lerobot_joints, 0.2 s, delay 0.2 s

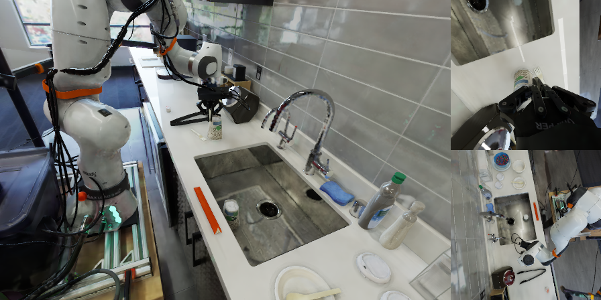R joints 36 13 0 -126 0 140 -38, 444 334 303, 0 1 -100, -96 28 0, 9. Camera 123 -592 803, 34 75 -57, 93 -37 6
{"j1.pos": 36.3, "j2.pos": 13.4, "j3.pos": 0.4, "j4.pos": -125.9, "j5.pos": 0.0, "j6.pos": 140.2, "j7.pos": -37.6, "grip.pos": 10}

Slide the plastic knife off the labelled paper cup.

{"j1.pos": 39.8, "j2.pos": 11.7, "j3.pos": 2.3, "j4.pos": -134.0, "j5.pos": -1.7, "j6.pos": 146.4, "j7.pos": -30.9, "grip.pos": 0}
